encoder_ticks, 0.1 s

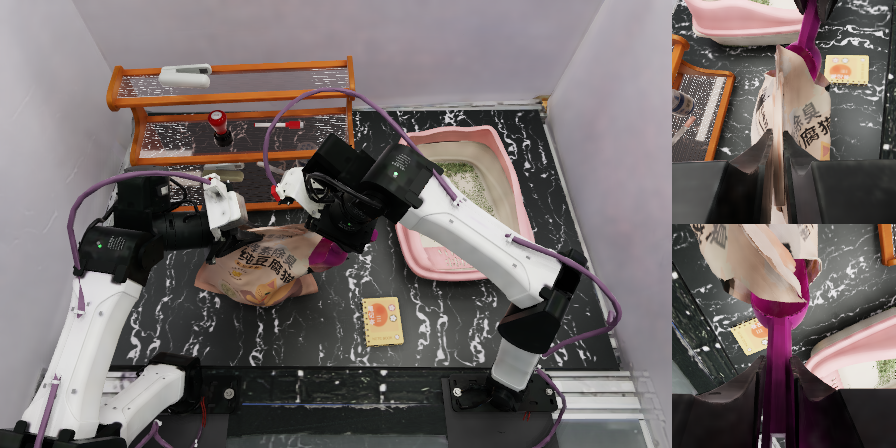R joints 56 101 116 -80 -2 -14, 205 -2 258, 21 35 -91, 94 -32 10, 20. L joints -9 55 64 -50 56 47, 204 148 281, 29 -88 -37, -95 -23 -19, 7. Camera -166 10 934, 51 1 -86, 0 -100 -1
2690,3201,3363,1134,2023,1884,20,1946,2676,2780,1476,2682,2584,7

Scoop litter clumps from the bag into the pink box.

2692,3212,3354,1155,2030,1901,0,1945,2676,2777,1473,2680,2573,0
